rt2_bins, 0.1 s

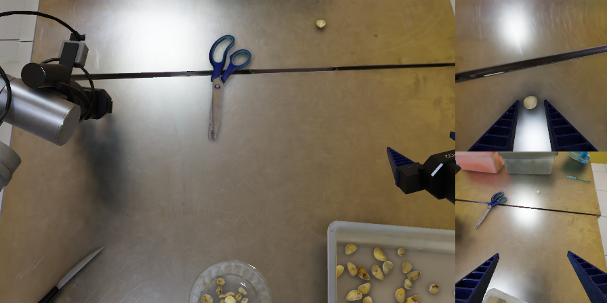R 432 -312 231, 75 23 -61, 26 -96 -4, 103. L 629 241 15, 57 -9 -82, -14 -99 0, 39. Camera 145 -7 864, 40 -2 -92, -1 -100 2

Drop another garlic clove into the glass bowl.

0 128 128 128 128 128 128 0 128 127 128 128 128 128 176
